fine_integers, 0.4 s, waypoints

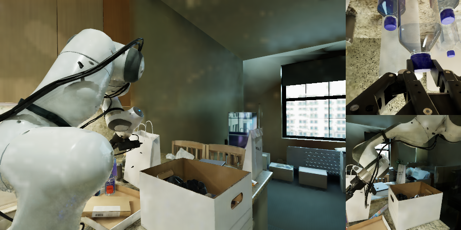R 506 567 303, 0 75 -66, -100 1 1, 30. Camera -101 -350 510, 81 59 0, 59 -81 -1
50596,56739,30333,-17099,17302,7763,2984

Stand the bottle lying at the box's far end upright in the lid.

50113,58674,23065,-16948,17080,7912,10
